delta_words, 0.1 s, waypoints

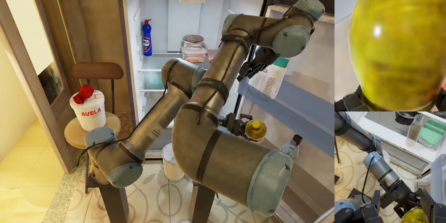R 319 366 721, -25 89 38, 86 2 51, 56. L 452 650 701, 95 5 -32, -28 63 -73, 81. Camera 878, 1 60 80, 100 -2 0

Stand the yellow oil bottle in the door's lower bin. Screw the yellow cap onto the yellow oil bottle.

R right 3 up 1 near 5 tipaway 0 close 1 L right 13 down 11 near 3 tipnear 4 tipleft 3 close 40
